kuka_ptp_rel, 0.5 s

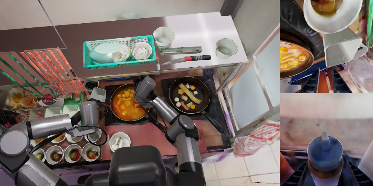R joints -69 -22 41 -56 173 -44 141, 711 -68 75, 89 8 -45, 9 -100 0, 66. L joints 61 151 75 -123 -111 -59 25, 460 143 120, 55 -1 -83, 37 90 24, 20. Camera 49 -47 1089, 41 -2 -91, -9 -100 -2

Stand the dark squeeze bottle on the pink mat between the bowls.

R: PTP_REL {A1 -0.47, A2 0.63, A3 -0.09, A4 1.28, A5 0.63, A6 0.16, A7 0.53}
R: GRIP(58.3)
L: GRIP(20.9)
